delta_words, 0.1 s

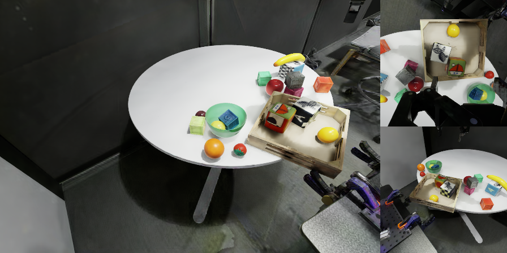R 406 191 539, -6 98 -17, -58 -17 -80, 88. Camera 559, -6 72 69, 100 8 0

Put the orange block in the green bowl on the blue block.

R right 42 down 68 away 90 tipaway 3 ccw 8
